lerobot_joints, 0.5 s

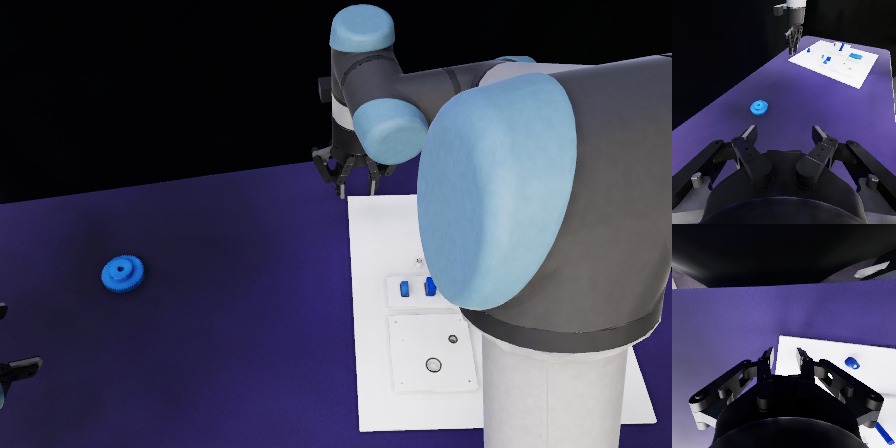R joints -178 -61 98 -127 -90 4, 614 -91 56, 0 0 -100, -3 -100 0, 38. L joints -157 -83 136 -150 -140 80, 398 364 138, 39 -66 -64, -86 -50 0, 85. Camera 7 61 803, 58 -11 -81, -19 -98 0
{"right_j1.pos": -177.9, "right_j2.pos": -60.8, "right_j3.pos": 97.8, "right_j4.pos": -126.9, "right_j5.pos": -90.0, "right_j6.pos": 4.1, "right_grip.pos": 44, "left_j1.pos": -156.5, "left_j2.pos": -83.1, "left_j3.pos": 135.6, "left_j4.pos": -150.2, "left_j5.pos": -139.7, "left_j6.pos": 79.7, "left_grip.pos": 100}

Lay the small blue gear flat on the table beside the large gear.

{"right_j1.pos": -191.7, "right_j2.pos": -67.8, "right_j3.pos": 108.9, "right_j4.pos": -130.8, "right_j5.pos": -90.0, "right_j6.pos": -2.0, "right_grip.pos": 44, "left_j1.pos": -156.5, "left_j2.pos": -83.1, "left_j3.pos": 135.6, "left_j4.pos": -150.2, "left_j5.pos": -139.7, "left_j6.pos": 79.7, "left_grip.pos": 100}
